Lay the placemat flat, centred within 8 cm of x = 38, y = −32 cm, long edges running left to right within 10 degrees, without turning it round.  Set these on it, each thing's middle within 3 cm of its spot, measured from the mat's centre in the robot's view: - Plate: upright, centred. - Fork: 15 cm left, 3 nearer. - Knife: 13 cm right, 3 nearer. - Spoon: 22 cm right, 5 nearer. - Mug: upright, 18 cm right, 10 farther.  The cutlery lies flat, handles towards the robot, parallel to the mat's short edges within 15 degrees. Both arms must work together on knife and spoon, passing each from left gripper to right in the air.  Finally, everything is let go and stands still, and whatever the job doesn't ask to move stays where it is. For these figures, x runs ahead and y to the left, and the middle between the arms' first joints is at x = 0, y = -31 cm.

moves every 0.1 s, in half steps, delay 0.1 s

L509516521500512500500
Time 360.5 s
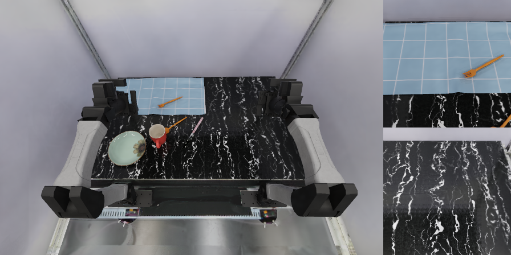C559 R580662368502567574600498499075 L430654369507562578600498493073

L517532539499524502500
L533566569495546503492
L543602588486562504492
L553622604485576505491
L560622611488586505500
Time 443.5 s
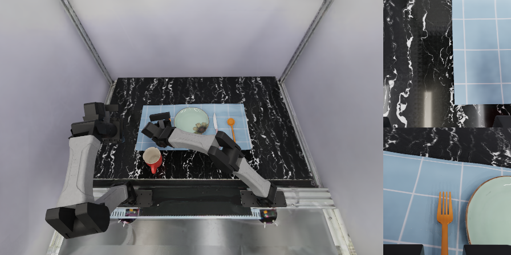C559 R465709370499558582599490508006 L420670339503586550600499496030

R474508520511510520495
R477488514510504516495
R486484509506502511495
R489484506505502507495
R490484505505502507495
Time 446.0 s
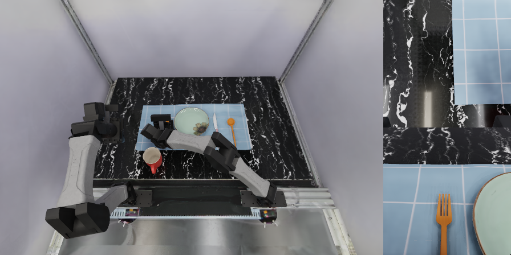C559 R462710372499554584600497504043 L420670339503586550600499496030

R495418503507500514500
R490392505509500521500
R489366501510498525500
R488352495510496525500
R495358466504484520500
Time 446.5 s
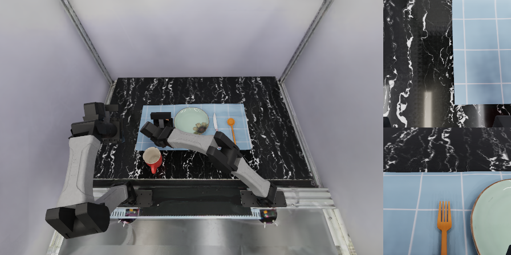C559 R461700372496552586600502504043 L420670339503586550600499496030

R500372436498470511500
R508386393492454501495
R513402366485440493495
R515432343483432486493
R518458333483428483500
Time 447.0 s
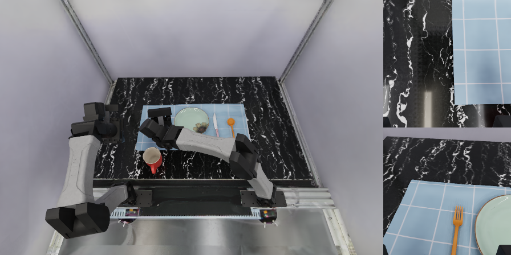C559 R461678353474554580596505528037 L420670339503586550600499496030

R522490341485432481495
R522512352487438481500
R523520388490452484500
R521518415492462488500
R518506452495476493500
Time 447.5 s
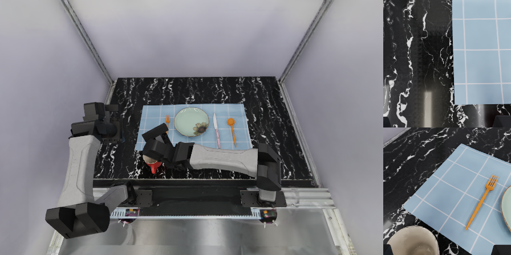C559 R463679325455564562580498560031 L420670339503586550600499496030

R517496478497486497500
R515490489499492502500
R517490493
R517490493
R514490493
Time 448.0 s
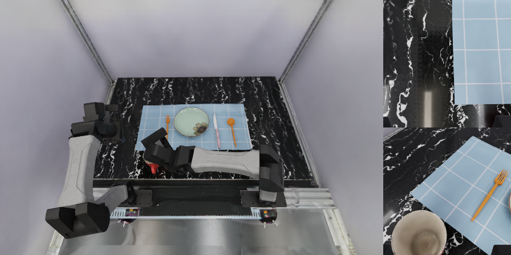C559 R464680322453565560577497564031 L420670339503586550600499496030

R510490495
R504494498
hold
R502504501
R502504501
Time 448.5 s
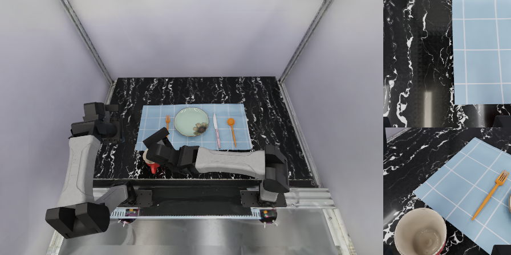C559 R465679321451565559576499565031 L420670339503586550600499496030

hold
hold
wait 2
R490514515
R478530528
R468552543
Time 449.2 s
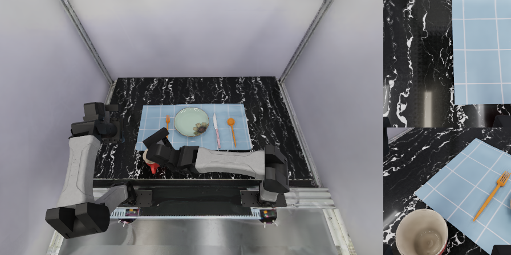C559 R463677322448562559576501566031 L420670339503586550600499496030

R463580555499500492500
R465590549498500487500
R466578539498498490500
R465554531
R465538531
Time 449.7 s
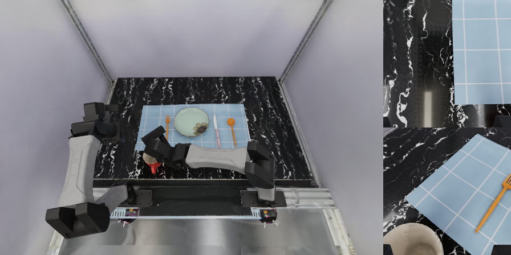C559 R458690330451564559576499565031 L420670339503586550600499496030

R473528525
R477520517
R480510514
R480506511
R480508511500500500493
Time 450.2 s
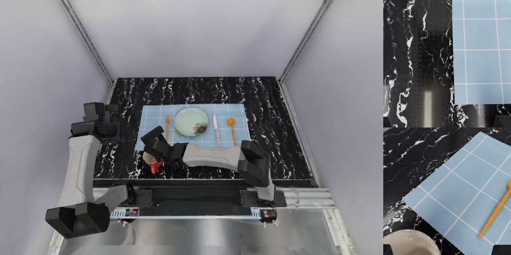C559 R457693332450564558575498566031 L420670339503586550600499496030

R481510513500502500493
R481512513500502500474
R488512511498502499479
R493508508500502500489
R495506506
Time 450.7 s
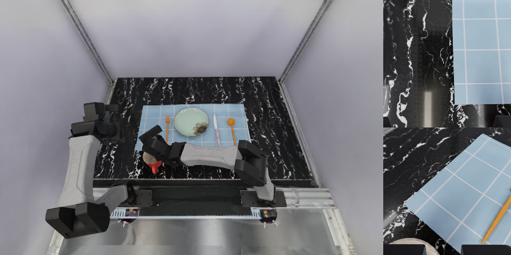C559 R455694333450564558575499566004 L420670339503586550600499496030

R498508506
R498508506
R499508504
R500508503
R502506501
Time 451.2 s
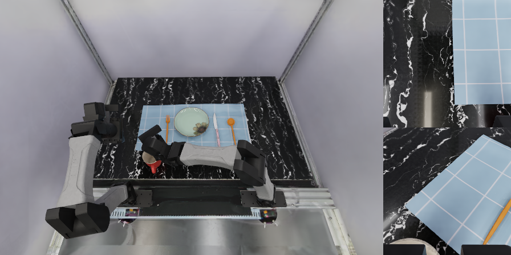C559 R454694333450564558575499566004 L420670339503586550600499496030

R503506503
R503506503
R502506501
R504506501
R503506500
R503482500
R503456500
R506428500
R503400500
R511394515502506510496
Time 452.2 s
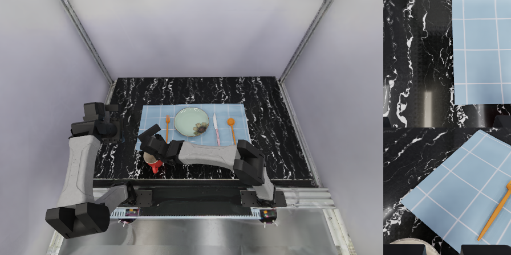C559 R457692333456569558576494565004 L420670339503586550600499496030

R518390529504514517496
R550406549506528518496
R578416563506540518496
R603414574509552521496
R624416576507558519496
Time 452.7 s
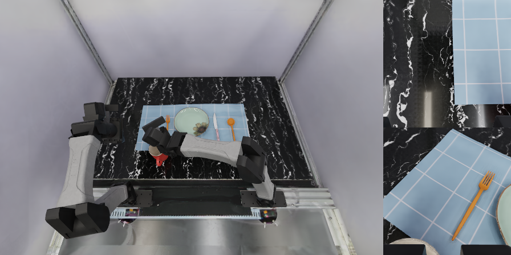C559 R467689344468570565586492550004 L420670339503586550600499496030

R630422579510560519496
R629428577510560519496
R629432575510560519496
R628434572510560519496
R627434571511560518496
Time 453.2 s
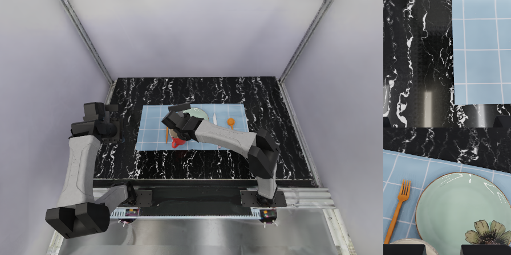C559 R492687363495569573599493513004 L420670339503586550600499496030

R636440576512562513496
R634444577512562513496
R627442576515560513496
R616440577517560514496
R609438582518558516496
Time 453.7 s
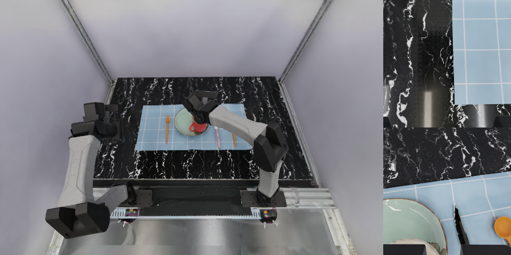C559 R522686379527568568596490472004 L420670339503586550600499496030

R605442586519558514496
R608450583516558512496
R605454581518556510496
R599456581518556510496
R578468565519546509496
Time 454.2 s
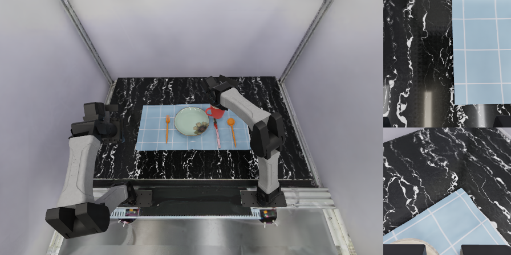C559 R548685396552568553577490437004 L420670339503586550600499496030

R556480554522536508496
R526504531519520509496
R505518515515510507496
R493518505513504506496
R495522490506502502496
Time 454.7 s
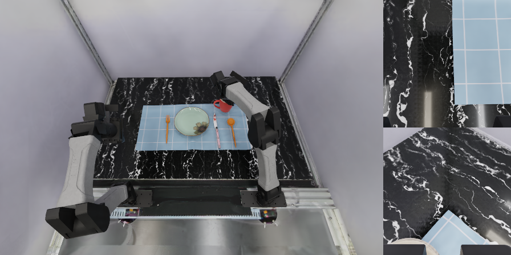C559 R556692405558565549567497426004 L420670339503586550600499496030

R495504490
R494496489
R493492486
R493492486
R493490486
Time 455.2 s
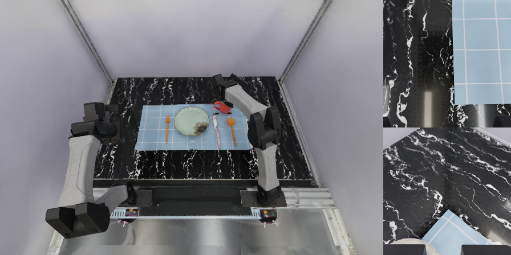C559 R557694405559564549566497425004 L420670339503586550600499496030

R493492486
R494490489
R494490489
R494490492
R492490493
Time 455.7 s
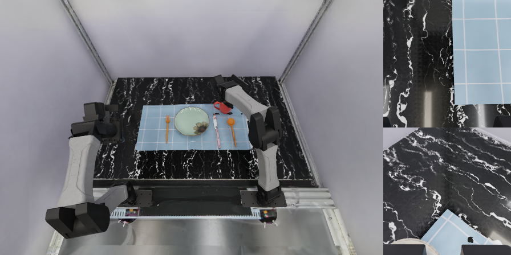C559 R557694405559564549565499424004 L420670339503586550600499496030

R493490496
R493492496
R493492496
R494494498
R496494499
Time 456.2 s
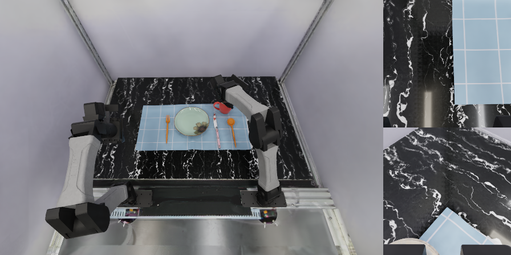C559 R556693404558565550566499425004 L420670339503586550600499496030

R499494502
R500496503
R500494503
R500494503
R500494503
R500494503
R500496503
R500496503
R500496503
R500496503
R500494503502500501522
R500492503502500501522
R502492501500500500521
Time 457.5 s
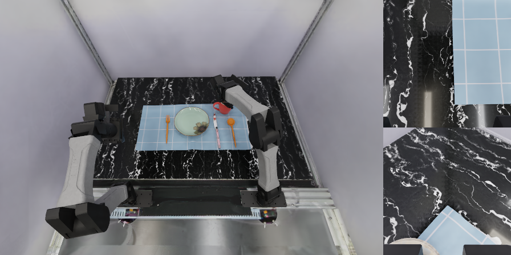C559 R555693404557565550566499425028 L420670339503586550600499496030

R503494503
R503474505506502502500
R502448507512502505500
R502422507516502506500
R502404510520502507500
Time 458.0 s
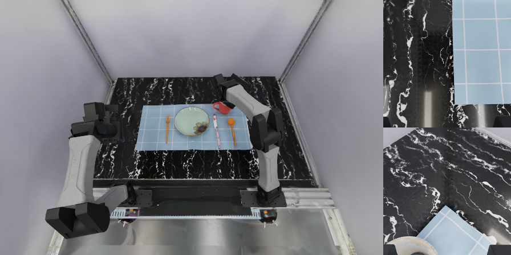C559 R556687402556565551567500426027 L420670339503586550600499496030

R505410504519500509500
R510424495515496507500
R525458466502484507500
R539490436492474506500
R559520395478458504500
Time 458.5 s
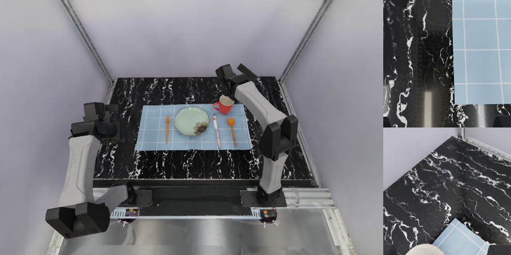C559 R556669398547562562572514432027 L420670339503586550600499496030

R576534373469446502500
R581538355463436500500
R575534350462428498500
R568536352460422497500
R563538351459420496500
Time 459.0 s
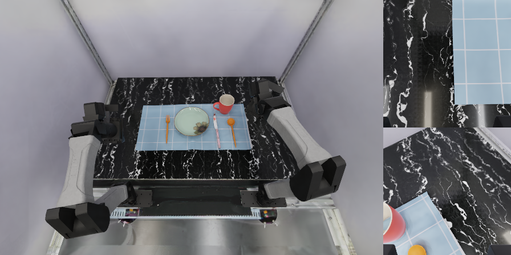C559 R573669367523574564590508458027 L420670339503586550600499496030

R557542361460422494500
R549538376466426494500
R536534410473438495500
R527532433479448497500
R513530466486464498500
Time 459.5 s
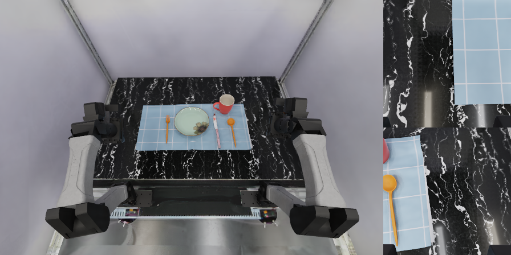C559 R585671340504584554600499493027 L420670339503586550600499496030

R505530485487478499500
R501528496489490501500
R505528497489498501500
R505528497489500501500
R505528497489502501500
